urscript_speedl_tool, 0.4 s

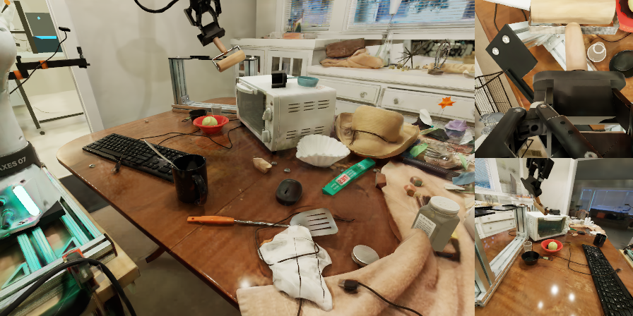R -105 -14 1036, 27 93 25, -82 36 -44, 57. Camera 366, -1 47 88, 100 2 0

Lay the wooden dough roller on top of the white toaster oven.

speedl(in_tool([0.165, -0.116, 0.080, 0.00, 0.78, -1.24]), a=5)
rq_move(203)
